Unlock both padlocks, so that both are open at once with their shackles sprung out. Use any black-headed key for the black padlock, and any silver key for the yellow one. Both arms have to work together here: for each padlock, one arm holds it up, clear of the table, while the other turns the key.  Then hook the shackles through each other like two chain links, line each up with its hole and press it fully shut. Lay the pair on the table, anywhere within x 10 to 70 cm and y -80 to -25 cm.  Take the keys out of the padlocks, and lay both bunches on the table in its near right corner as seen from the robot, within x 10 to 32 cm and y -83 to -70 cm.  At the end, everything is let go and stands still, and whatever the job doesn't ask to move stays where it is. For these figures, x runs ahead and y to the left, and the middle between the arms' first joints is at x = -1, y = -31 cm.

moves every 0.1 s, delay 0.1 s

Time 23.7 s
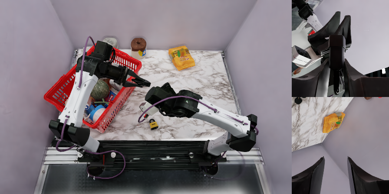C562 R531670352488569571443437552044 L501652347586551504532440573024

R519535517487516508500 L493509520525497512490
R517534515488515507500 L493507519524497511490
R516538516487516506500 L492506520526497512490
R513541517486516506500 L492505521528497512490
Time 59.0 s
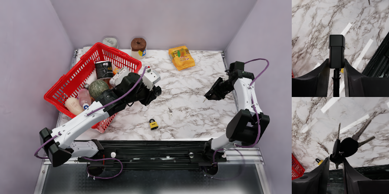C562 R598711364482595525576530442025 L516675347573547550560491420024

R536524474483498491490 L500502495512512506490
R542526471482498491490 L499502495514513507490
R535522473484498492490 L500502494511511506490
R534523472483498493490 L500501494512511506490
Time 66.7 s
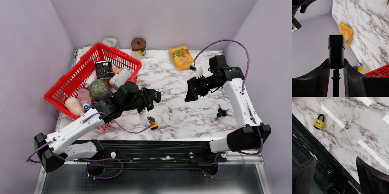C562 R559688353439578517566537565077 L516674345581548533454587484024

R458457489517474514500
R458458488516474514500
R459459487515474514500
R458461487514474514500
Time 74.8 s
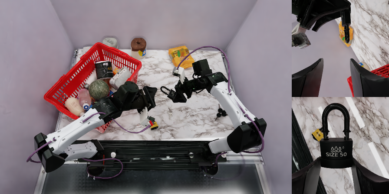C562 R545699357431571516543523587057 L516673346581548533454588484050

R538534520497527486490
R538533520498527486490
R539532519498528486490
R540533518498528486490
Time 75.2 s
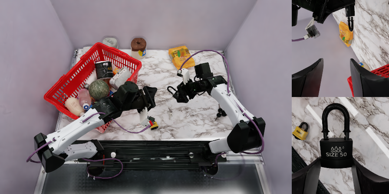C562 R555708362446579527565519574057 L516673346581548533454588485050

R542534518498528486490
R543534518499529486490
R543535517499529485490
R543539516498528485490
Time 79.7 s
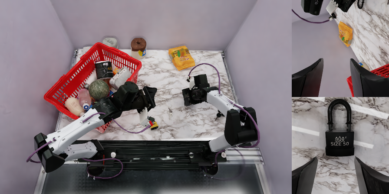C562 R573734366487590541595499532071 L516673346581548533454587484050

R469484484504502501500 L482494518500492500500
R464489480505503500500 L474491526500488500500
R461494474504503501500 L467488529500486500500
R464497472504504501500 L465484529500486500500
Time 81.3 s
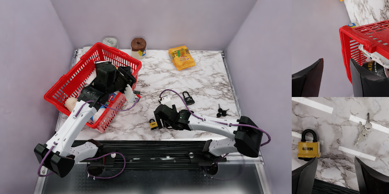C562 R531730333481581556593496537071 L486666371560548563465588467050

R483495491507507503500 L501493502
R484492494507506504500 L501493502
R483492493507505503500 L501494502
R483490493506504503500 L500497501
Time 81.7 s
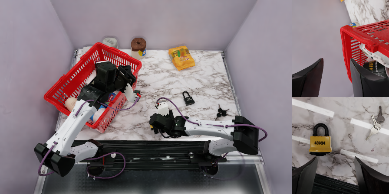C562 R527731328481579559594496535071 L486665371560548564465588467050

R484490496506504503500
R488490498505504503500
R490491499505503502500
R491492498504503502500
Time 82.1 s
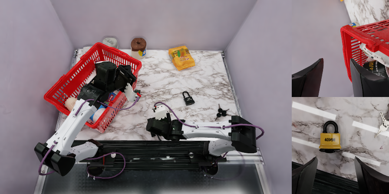C562 R523730326479577561594498534071 L486665371560549563464587467050

R490492498504503501500
R490492498504503501500
R492492500504502501500
R495492502504502500500
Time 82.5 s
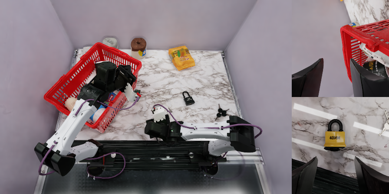C562 R521730324479576562594498534071 L486665371560549563464587467050

R497493504504502500500
R497493504504502500500
R497493503503502500500
R497493503503502500500
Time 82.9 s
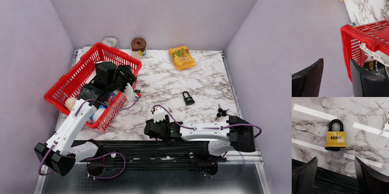C562 R521730324479575563594498533071 L486665371560549563464587467050

R497494503503502500500
R499496502
hold
hold
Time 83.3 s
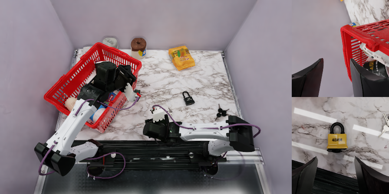C562 R520728325480573565595497532071 L486665371560549563464587467050

hold
hold
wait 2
R496507505499500500494
R493514511499500500494
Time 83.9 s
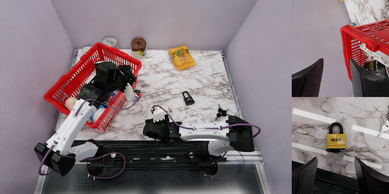C562 R520728325481573565595497531070 L486665371560549563464587467050

R493513510
R493514510
R493514507
R495513505
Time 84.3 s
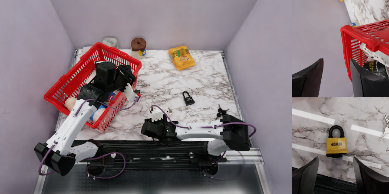C562 R518731327482573566595497530066 L486665371560549563464587467050

R499517502
R502519500
R504520499498498499500
R504517499498498499500
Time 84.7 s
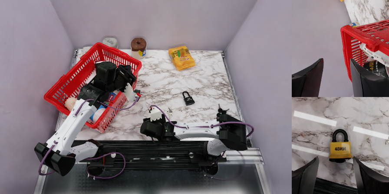C562 R517734328481572566595498530066 L486665371560549563464587467050

R504516499498498499500
R504516499
R505518499498498499500
R506519499498498498500
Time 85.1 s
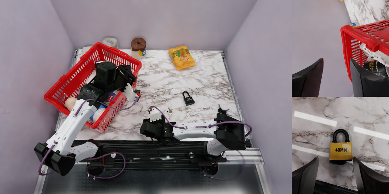C562 R517736328480572566595498530066 L486665371560549563464587467050

R506515499498498499500
R505511499498498499500
R505509499498498499500
R505509499498498499500
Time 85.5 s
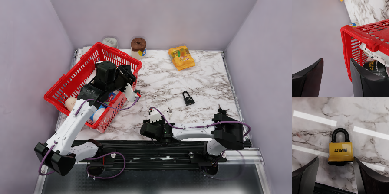C562 R517738328480572566595498530066 L486665371560549563464587467050

R506509499498498499500
R506509499497498498500
R505508499497498498500
R502504499
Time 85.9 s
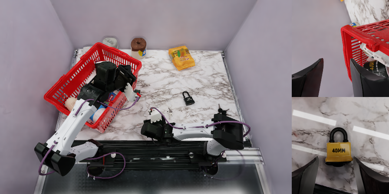C562 R518739328481573565595497531066 L486665371560549563464587467050

R500502498
R501502498
hold
hold
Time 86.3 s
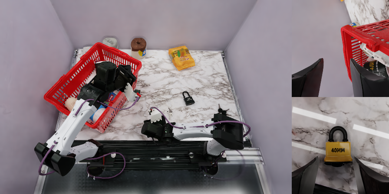C562 R518740328480574564595497532066 L486665371560549563464587467050

hold
hold
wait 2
R500499501501501501460
R500499501501501501460
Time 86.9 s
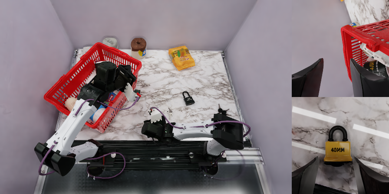C562 R518740328480574564595497532054 L486665371560549563464587467050

R500499501501501501460
R500499501501501500460
R500499500501500500460
R500499500501500500460
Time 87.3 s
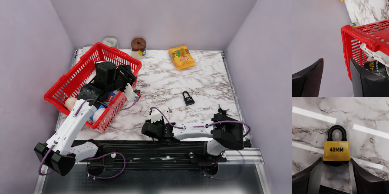C562 R518740328480574564595497532049 L486665371560549563464587467050

R500484501
R500469501
R500468501
R498455507500498503490
R496447514500496507490
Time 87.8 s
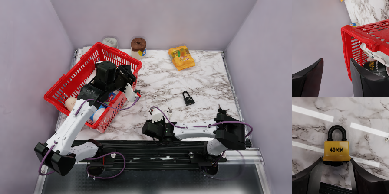C562 R520737328482575563594495532049 L486665371560549563464587467050

R497448515499495507490
R499447521499492508490
R499449522499488508490
R501450524498485509490
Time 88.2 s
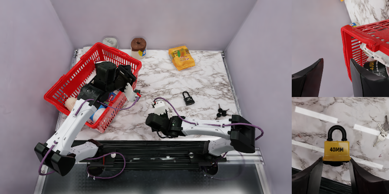C562 R522725333477575562594501535049 L486665371560549563464587467050

R498458518499486508490
R495454517500484509490
R494452517501482510490
R496446521501481512490
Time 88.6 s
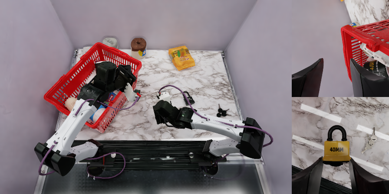C562 R526718339469577556590505543049 L486665371560549563464587467050

R495451518503485512490
R494448517505484513490 L513502495501504498500
R494447515505481513490 L527503490503508497500
R497442519505480515490 L539505486504512495500
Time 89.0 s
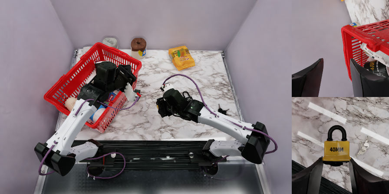C562 R529710345460575553586511550049 L486664371561548563464588468050

R496446518506484514490 L533509487502511496500
R496443515508483514490 L532513485502511496500
R496443512509481514490 L534511483503512495500
R499438515510480515490 L542513479503514495500
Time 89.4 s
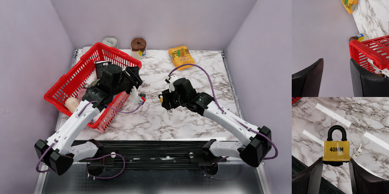C562 R532702351451572549580516557049 L497664368570542558465591477050

R498443515510484514490 L535511481502512495500
R497442512511483514490 L534508481503512495500
R496443508511481514490 L533509481503512494500
R497443509511481513490 L537513478503513495500
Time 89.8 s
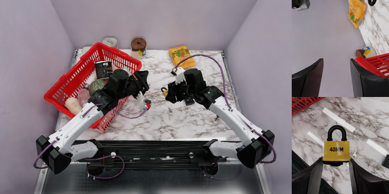C562 R536692357441566547574520564049 L507664363578536551467593486050

R499447511511483512490 L535514479502512496500
R490452505510484511490 L527512485501509497500
R483459499508484510490 L520512489500507498500
R480462496507486509490 L515513491500505499500
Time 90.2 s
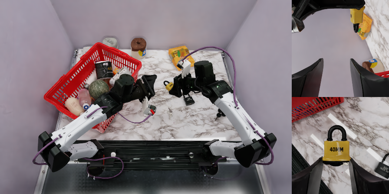C562 R538682360432559545566521572049 L517664358586530543470595494050

R482465497507488508490 L511515491499504500500
R482468497507490508490 L508517493498503501500
R482471496507492507490 L505517495497502501500
R481473495506493507490 L504518495497502502500
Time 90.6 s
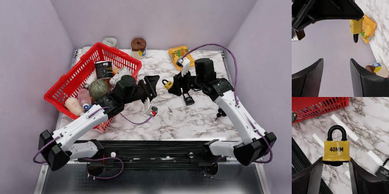C562 R536679360430557543563521575049 L519663357587527541472596496050

R479472495506493507490 L503519495497502502500
R480472497506494507490 L503519495497502502500
R482471499506496507490 L502517496497501502500
R485472501506497507490 L502508497
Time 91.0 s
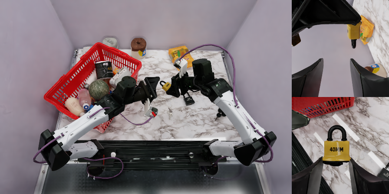C562 R533678358428557540560521577049 L520668356587529539470595494050

R487473502506497506490 L501501499
R489473503506497507490
R489474503506497507490
R489474502506497507490
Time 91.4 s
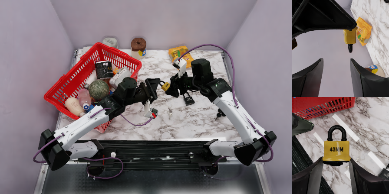C562 R533678358429557541560521577049 L520668356587529539470595494050

R489474502506497507490
R490476502505497506490
R491482502504497505490
R494490501502497504490
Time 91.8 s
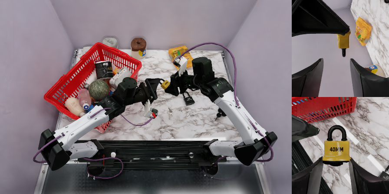C562 R531672358426552542559520578049 L520668356587529539471595494050

R496498500
R498502499
R500502499
R501502500
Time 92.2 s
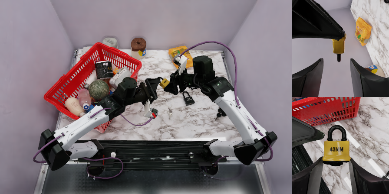C562 R530671358424550541557521580049 L520668356587529539471595494050

R501502500
R501502500
R501502500
R501502500
R501502500
R501503500
R501502500
R501502500
R501502500
R501502500
R501502500
R501502500
R494499496500500500490
R488496492501499501490
R485493491
R488493493
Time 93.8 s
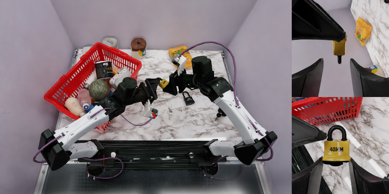C562 R527671356423550539555521581049 L520668356587529539471595494050

R491492497
R493491500502502501490
R492489500503502501490
R492489500503502502490
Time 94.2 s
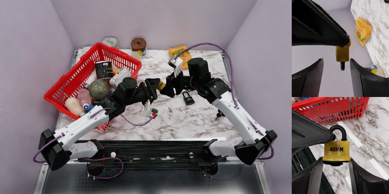C562 R524672354423551538555522581049 L520668356587529539471595494050

R492488501503502502490
R491487502503502502490
R491486501503502502490
R491486501503501502490
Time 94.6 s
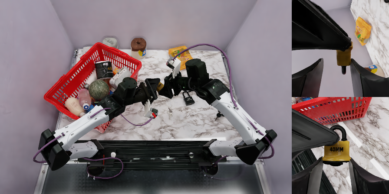C562 R523671353423551539555522580049 L520668356587530539470595494050

R493486502503501502490
R495487503503501502490
R497487504503501502490
R498487504504501502490
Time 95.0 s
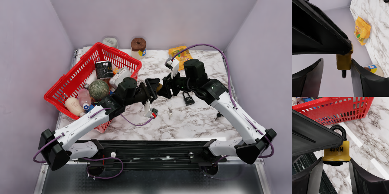C562 R521671353423551538555522580049 L520668356587530539470595493050

R498487504504501502490
R498489503503501502490
R498492502
R499495502
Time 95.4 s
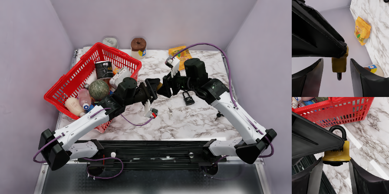C562 R521668353423549540555521581049 L520668356587530539470595493050

hold
hold
hold
hold
L501499499500501500460
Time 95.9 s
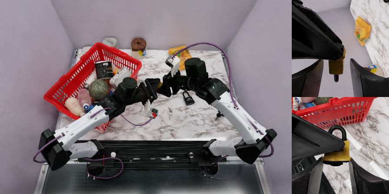C562 R521668354423549541555521581049 L520668356587530539470595493050

L500499499500501500460
L500499499500501500463
L501499499500501500476
L501499498500501500476
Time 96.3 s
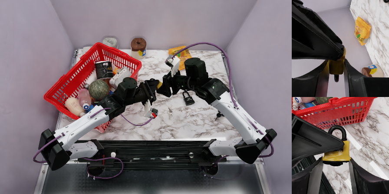C562 R521668354423549540555521581049 L520668356587530539470595493025

L501499499500501500476
R500500500500500500514
R500500500500500500514
R500500500500500500513
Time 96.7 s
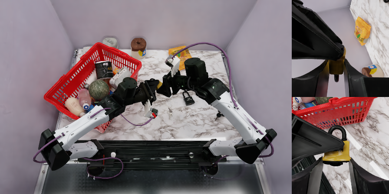C562 R520667354422548541555520581060 L520669356587531538470595493025

R501504498 L501497500
R501505498 L500497500
R501505498 L500497500
R501505498 L500497500
R511505491499500498500 L500496500
R520505484 L500497500502500498490
R520505484 L500496500
R520507482496498500500 L499496500504499496490
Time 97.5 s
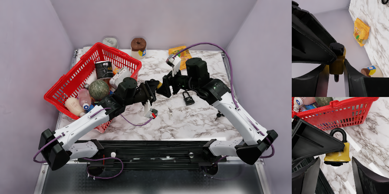C562 R522666353422546542555520581061 L520669355587531538470595493025

R518511485491497501500 L499495500506499494490
R514518487486497502500 L498494500508498491490
R511520488483496503500 L498490499510498490490
R507518486482495505500 L497483498512498488490
